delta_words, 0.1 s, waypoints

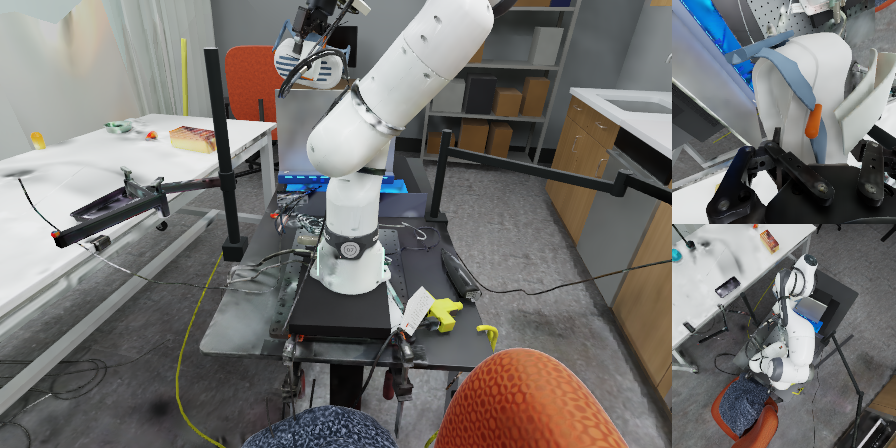R -81 112 1114, -32 94 -15, -45 -29 -85, 79. Camera 563, 0 48 88, 100 -1 0

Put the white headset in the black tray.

R left 55 up 5 away 36 tipnear 1 cw 8 tipright 1 close 40
